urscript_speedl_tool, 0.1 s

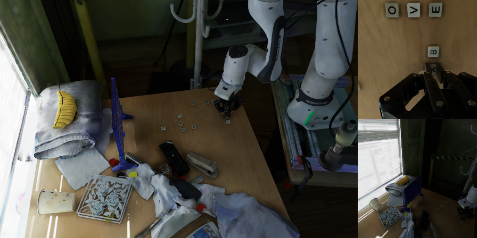R 211 1005 880, 0 100 0, 99 0 17, 17. Camera 1020, 0 76 65, 100 0 0

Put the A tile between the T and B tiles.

speedl(in_tool([-0.006, -0.006, 0.018, 0.00, -0.04, 0.00]), a=5)
rq_move(245)
